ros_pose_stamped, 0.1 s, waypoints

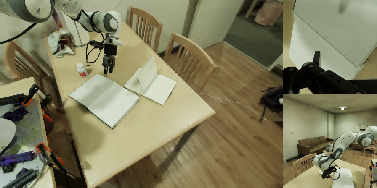R 506 226 90, -47 -48 -74, 49 56 -67, 87. Camera 348 -430 722, 32 52 -79, 86 -51 1
pose: {position: {x: 0.5055, y: 0.2256, z: 0.0896}, orientation: {x: -0.332, y: -0.872, z: 0.329, w: 0.141}}
gripper: {position: 0.0874}

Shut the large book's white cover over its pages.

pose: {position: {x: 0.5071, y: 0.2258, z: 0.0813}, orientation: {x: -0.337, y: -0.868, z: 0.340, w: 0.132}}
gripper: {position: 0.0869}
